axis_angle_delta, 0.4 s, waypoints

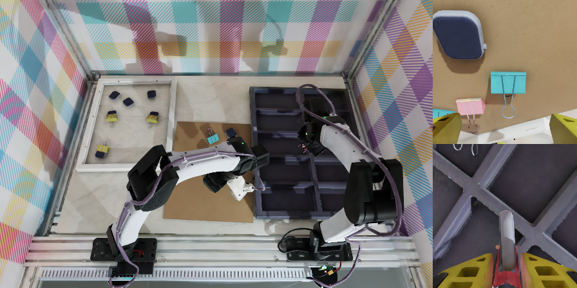R 341 -316 101, 34 -22 -91, -80 -57 -17, 20. L 230 9 76, 27 29 -92, -73 68 0, 69. Camera -167 10 960, 51 0 -86, 0 -100 -1

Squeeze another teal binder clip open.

right position: 4.1 -9.5 -0.5; rotation: -0.68 0.08 -0.73 28.9; gripper: 0.8
left position: 0.3 0.8 -0.1; rotation: 0.94 -0.27 0.20 2.5; gripper: 7.0
